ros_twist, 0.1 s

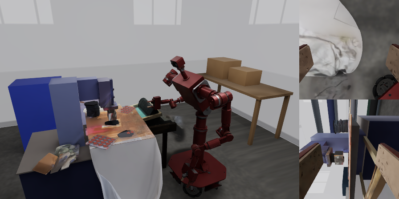R 420 -388 5, 100 1 0, 0 0 -100, 54. L 432 396 -396, 34 -1 -94, 0 -100 1, 74. Base. Head 0 29. Camera 1202 1440 788, -38 -86 -34, -92 40 0

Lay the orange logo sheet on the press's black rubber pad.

right_twist: {linear: {x: 0.000, y: 0.000, z: 0.000}, angular: {x: 0.00, y: 0.00, z: 0.00}}
right_gripper: {position: 0.054}
left_twist: {linear: {x: 0.000, y: 0.000, z: 0.000}, angular: {x: 0.00, y: 0.00, z: 0.00}}
left_gripper: {position: 0.074}
cmd_vel: {linear: {x: 0.046, y: 0.013}, angular: {z: 0.01}}
head: {pan: 0.00, tilt: 0.00}
